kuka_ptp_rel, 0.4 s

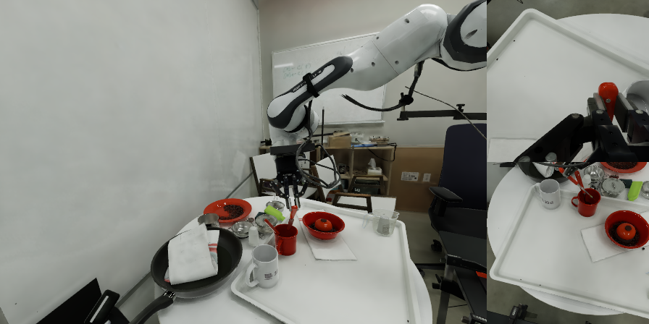R joints -9 37 0 -87 28 95 42, 594 30 234, -35 53 -77, 86 51 -4, 17. Camera 406 559 528, 55 -80 -25, -83 -55 -7

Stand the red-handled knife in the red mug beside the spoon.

PTP_REL {A1 0.17, A2 2.10, A3 0.09, A4 -0.35, A5 -0.04, A6 2.41, A7 -1.06}
GRIP(0.4)
